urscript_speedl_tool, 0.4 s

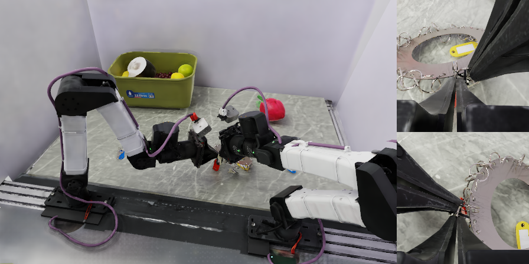R 75 594 639, -53 49 69, 79 -2 62, 2. L 56 611 652, 91 15 38, 39 0 -92, 2. Camera 705, 0 62 78, 100 0 0

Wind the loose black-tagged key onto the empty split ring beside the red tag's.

speedl(in_tool([-0.003, 0.007, 0.001, 0.00, 0.00, 0.00]), a=5) # right
rq_move(255) # right
speedl(in_tool([-0.001, 0.000, 0.000, 0.00, 0.00, 0.00]), a=5) # left
rq_move(255) # left
